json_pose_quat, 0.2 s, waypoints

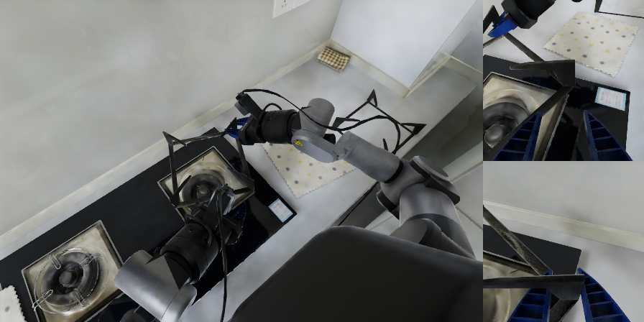R 537 -275 101, 79 27 -55, 32 -95 0, 27. L 326 -119 133, 29 -80 -53, -94 -34 -1, 45. Camera 138 11 741, 39 -32 -87, -63 -77 0
{"right": {"position": [0.537, -0.275, 0.101], "rotation": [0.080, -0.867, -0.143, -0.470], "gripper": 0.027}, "left": {"position": [0.326, -0.119, 0.133], "rotation": [0.276, 0.715, -0.503, 0.400], "gripper": 0.045}}

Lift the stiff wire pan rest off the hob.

{"right": {"position": [0.533, -0.311, 0.100], "rotation": [0.065, -0.872, -0.112, -0.473], "gripper": 0.000}, "left": {"position": [0.331, -0.091, 0.143], "rotation": [0.271, 0.727, -0.486, 0.402], "gripper": 0.046}}
